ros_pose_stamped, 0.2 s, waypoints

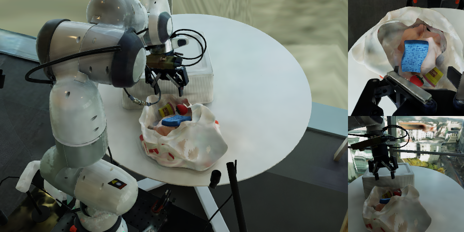R 467 49 218, -21 -29 -93, -19 95 -26, 84. Camera -307 -410 1200, 55 31 -77, 50 -87 1
pose: {position: {x: 0.4672, y: 0.0486, z: 0.2183}, orientation: {x: 0.078, y: -0.980, z: 0.141, w: 0.118}}
gripper: {position: 0.0844}

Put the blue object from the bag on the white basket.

pose: {position: {x: 0.4756, y: 0.0424, z: 0.1970}, orientation: {x: 0.075, y: -0.979, z: 0.152, w: 0.114}}
